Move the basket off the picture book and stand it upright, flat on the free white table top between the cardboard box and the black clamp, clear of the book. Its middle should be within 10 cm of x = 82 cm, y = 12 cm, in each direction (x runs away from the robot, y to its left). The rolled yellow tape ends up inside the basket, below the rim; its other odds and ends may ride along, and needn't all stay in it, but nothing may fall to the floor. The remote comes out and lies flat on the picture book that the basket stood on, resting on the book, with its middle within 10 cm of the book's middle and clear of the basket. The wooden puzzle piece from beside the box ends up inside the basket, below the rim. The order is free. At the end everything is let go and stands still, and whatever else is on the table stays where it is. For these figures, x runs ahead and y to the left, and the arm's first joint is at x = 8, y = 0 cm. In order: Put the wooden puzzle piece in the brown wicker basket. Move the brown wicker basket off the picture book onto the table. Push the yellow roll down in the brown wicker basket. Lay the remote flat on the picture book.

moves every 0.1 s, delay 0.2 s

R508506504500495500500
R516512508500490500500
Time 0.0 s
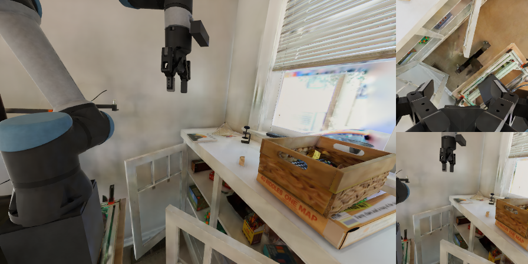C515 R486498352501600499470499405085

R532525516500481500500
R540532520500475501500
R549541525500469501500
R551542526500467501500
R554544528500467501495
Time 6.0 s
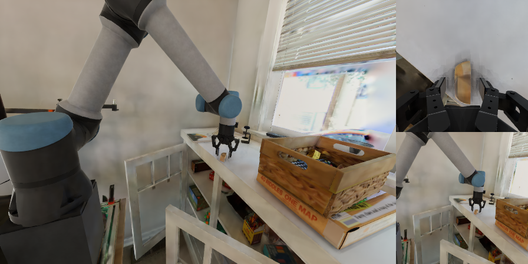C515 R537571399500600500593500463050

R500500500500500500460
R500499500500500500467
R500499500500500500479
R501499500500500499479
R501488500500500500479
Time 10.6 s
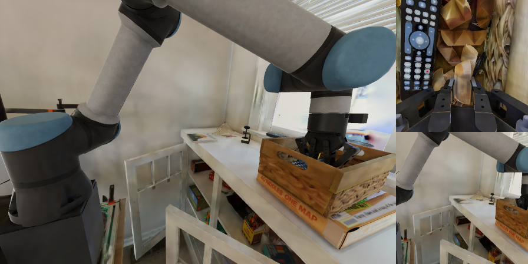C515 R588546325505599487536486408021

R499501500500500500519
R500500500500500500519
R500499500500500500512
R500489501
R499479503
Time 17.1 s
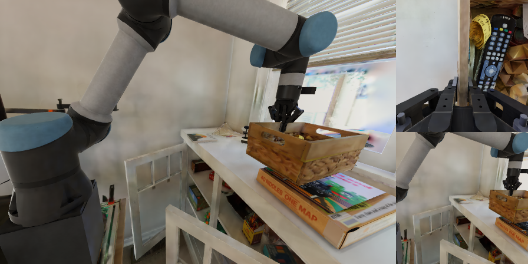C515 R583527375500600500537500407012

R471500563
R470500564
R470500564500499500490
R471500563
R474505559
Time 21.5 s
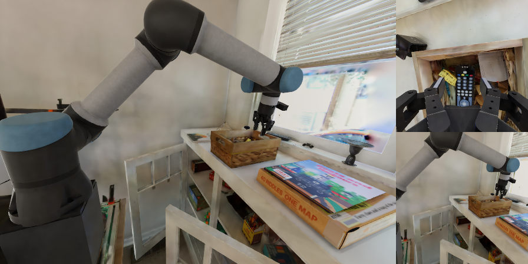C515 R587543420501596528524527407054

hold
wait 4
R501509503
R502519506
R502528509
R501530510
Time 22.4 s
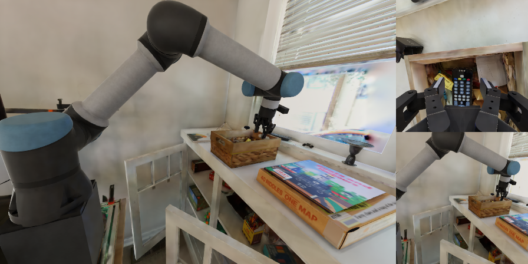C515 R589547420501596528524527407054

R499526509
R498522508
R497518507
R497517506
R495515505
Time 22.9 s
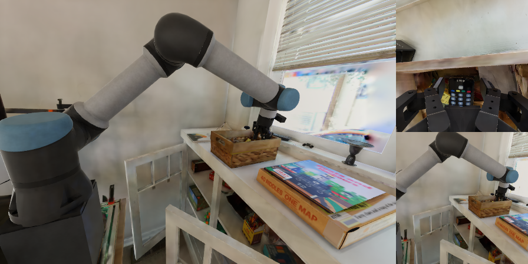C515 R590559423501596528524527407054

R493513504
R491512504
R491511503
R493507503
R495503502
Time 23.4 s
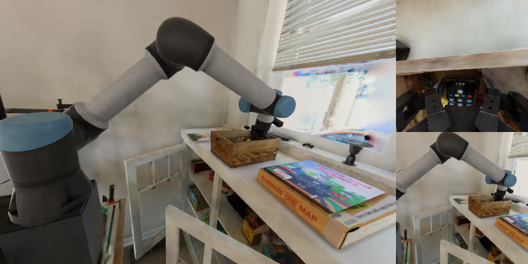C515 R588564424501596528524527407054

R497501502
R497500502
R498500502
R498500502
R498499502
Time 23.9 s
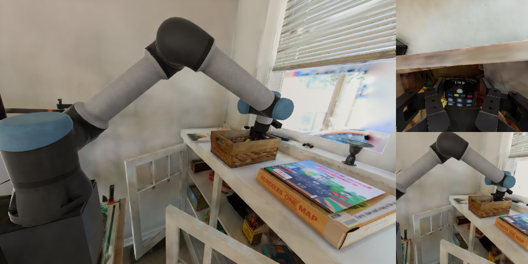C515 R587565424501596528523527407054

R499499501
hold
hold
hold
R500500501500500500460
R500499501500500500460
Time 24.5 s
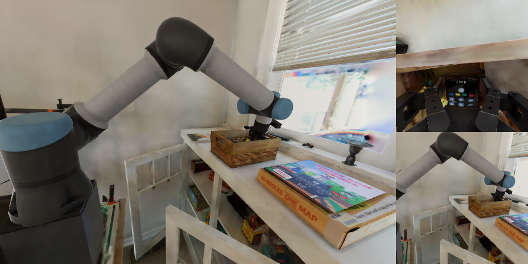C515 R587565425501596528524527407054

R500499500500500500460
R500500500500500500460
R500499500500500500460
R500499500500500500460
R500491497
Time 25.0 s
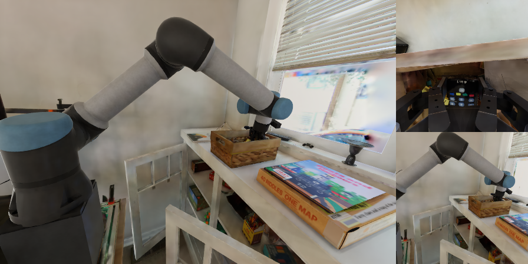C515 R586565425501596528524527407045

R501482495
R501473492
R502470492
R504459489500497500490
R505450487500495500490
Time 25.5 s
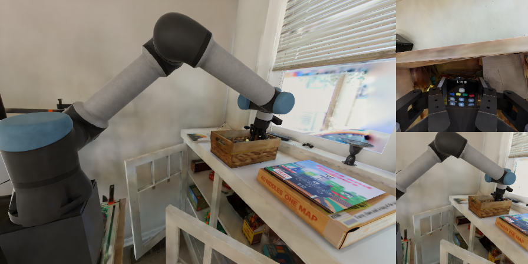C515 R586558423500596528524527407045

R506443484500493500490
R506444484500494499490
R506454487500495499490
R505465490500497499490
R503482494
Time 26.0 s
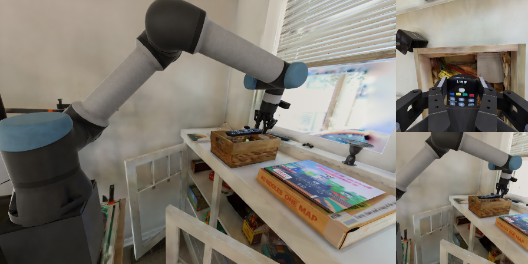C515 R588536418498596527532526409045

R502492496
R501498498
R501498498
R501499498
R501499498
R501499498
hold
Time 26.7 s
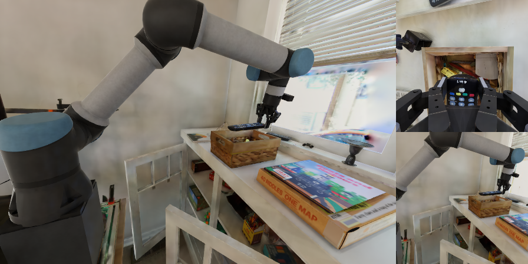C515 R588532417498596527533526409045

hold
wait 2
R505500490
R511500480498500500490
R521500460496500500490
R527501449494500500490
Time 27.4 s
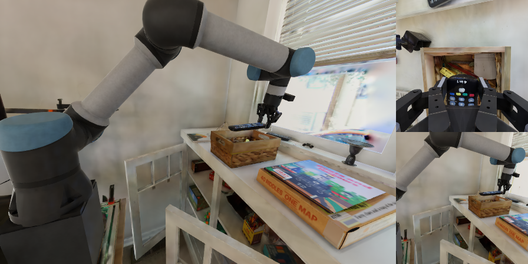C515 R590531413498596527533526409045

R533502437493500500490
R534503435493500499490
R536503433492500499490
R535504433493500499490
R536504433492500500490
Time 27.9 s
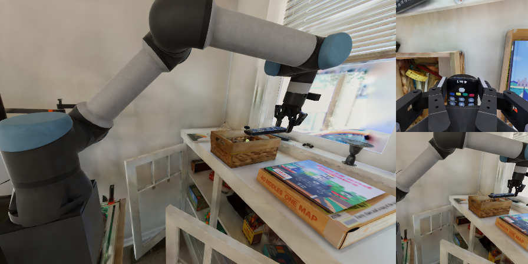C515 R604531387500599517533516407045

R535505433493500500490
R535508434492501500490
R534512436491501499490
R528523447493500499490
R522532458496500500490
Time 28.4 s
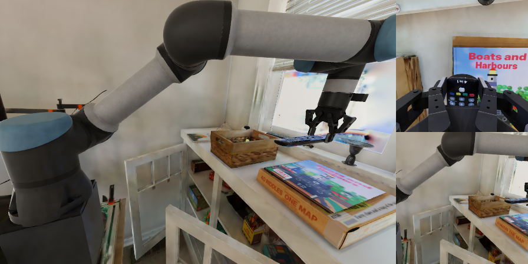C515 R620532357501600505532504406045

R511544478
R506549490
R500542500
R500531500
R500521500
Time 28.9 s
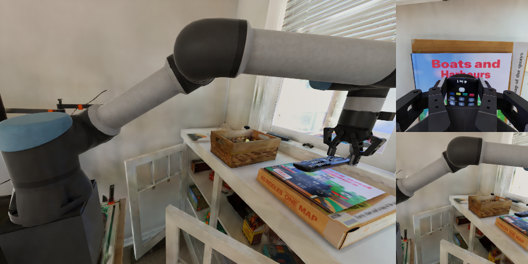C515 R625546347502600502532501405045

R500520500
R500514500
R499510500
R499505500
R499505500
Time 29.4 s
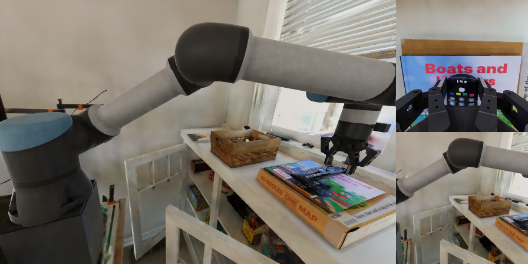C515 R625553347502600502532501405045

R500504500
R500504500
R500503500
hold
R500501501500500500517
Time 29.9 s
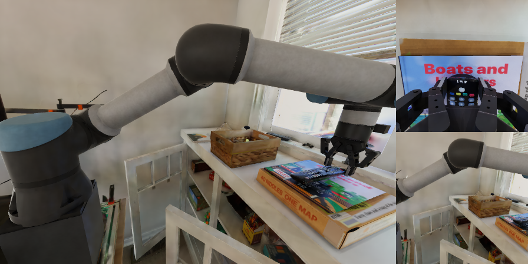C515 R625554347501600501532501405045

R500501501500500500517
R500501501500500500517
R500501500500499500513
R498489500
R497478500
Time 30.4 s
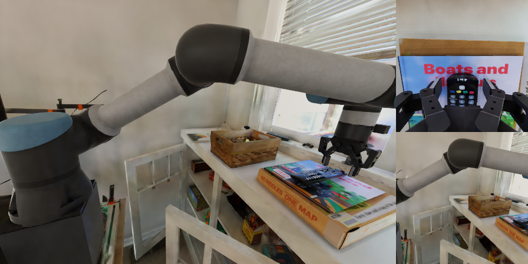C515 R625554347501600501533501405062

R493462498500500500506
R490453496500501500506
R480449493500501499517
R472451490500500499512
R473462490500500499516
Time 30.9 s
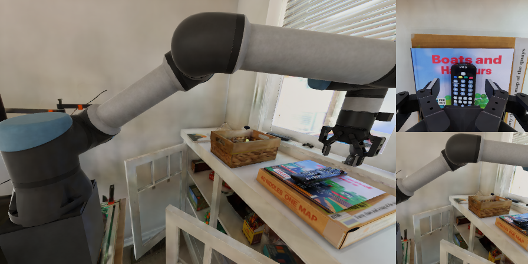C515 R622542346500600501533501406068

R480471492500500500506
R491485496500500500505
R496491497
R500496498
R500497498
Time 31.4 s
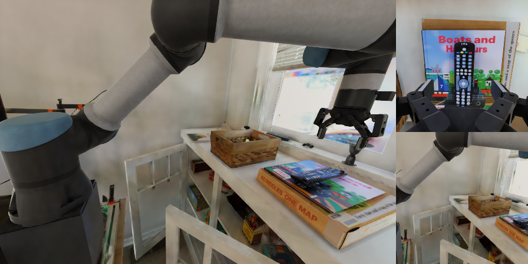C515 R613530343500600501533501406085

R500497499
R500497499
R500497499
R500498499
hold
hold
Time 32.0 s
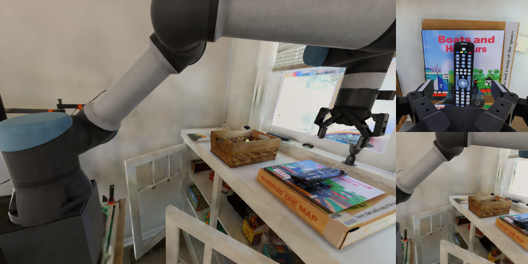C515 R613529343500600501533501406085

hold
hold
hold
hold
hold
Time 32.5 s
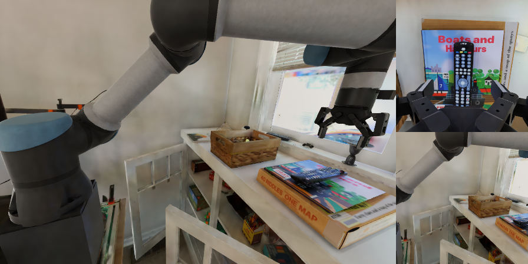C515 R613529343501600501533501406085

hold
hold
hold
hold
hold
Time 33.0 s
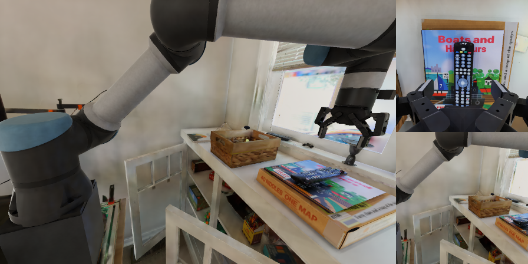C515 R613529343501600501533501406085

done
